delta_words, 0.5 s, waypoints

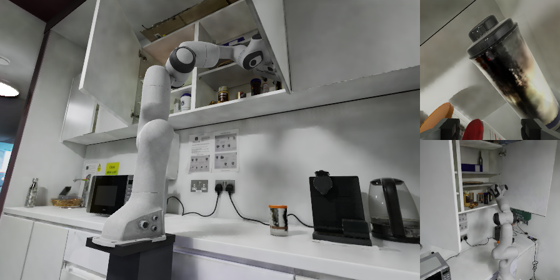R 336 -648 1069, 41 35 84, 61 58 -54, 56. Camera 158, -1 -25 97, 100 -3 0

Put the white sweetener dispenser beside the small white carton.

R right 4 away 14 tipnear 2 ccw 4 tipleft 1 open 1
